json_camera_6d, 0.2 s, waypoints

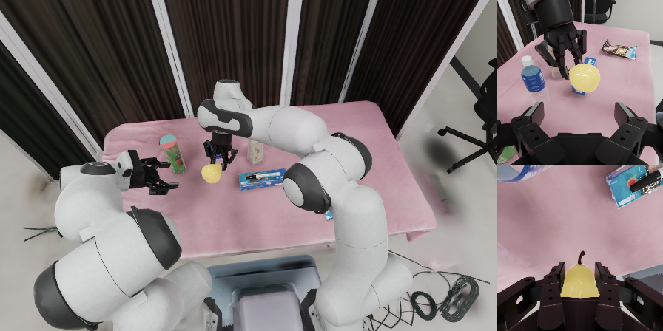R -115 -3 1141, -15 83 54, 92 31 -22, 36. L -265 33 1026, 77 -3 63, 44 74 -51, 85. Camera 1135, -3 -56 -83
{"right": {"position": [-0.115, -0.003, 1.141], "rotation": [0.353, -0.466, 0.812, 0.924, 0.310, -0.224], "gripper": 0.036}, "left": {"position": [-0.265, 0.033, 1.026], "rotation": [0.454, -0.672, -0.584, 0.443, 0.740, -0.507], "gripper": 0.085}}

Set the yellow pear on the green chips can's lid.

{"right": {"position": [-0.103, -0.002, 1.129], "rotation": [0.548, -0.392, 0.739, 0.810, 0.470, -0.351], "gripper": 0.000}, "left": {"position": [-0.235, 0.019, 1.039], "rotation": [0.450, -0.685, -0.573, 0.451, 0.728, -0.516], "gripper": 0.085}}
